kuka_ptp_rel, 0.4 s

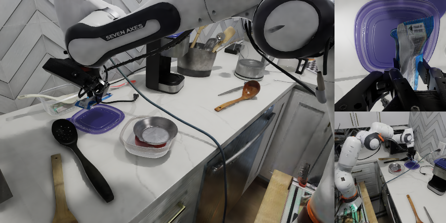R joints 7 29 6 -81 -18 117 101, 732 104 92, 17 -19 -97, 98 15 14, 32. Camera 159 509 468, 47 -70 -53, -81 -58 6

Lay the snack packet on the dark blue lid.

PTP_REL {A1 0.47, A2 5.04, A3 -0.69, A4 4.54, A5 0.03, A6 0.58, A7 -0.23}
GRIP(0.1)
